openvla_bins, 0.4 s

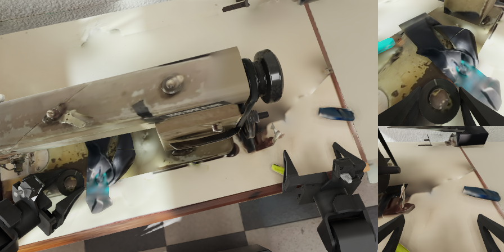R 244 53 645, -14 -78 61, 99 -16 2, 99. L -241 115 655, 56 -47 69, 75 64 -18, 52. Camera 677, 0 -25 -97

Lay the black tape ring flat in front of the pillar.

128 128 128 128 128 128 253 158 138 75 135 137 118 30
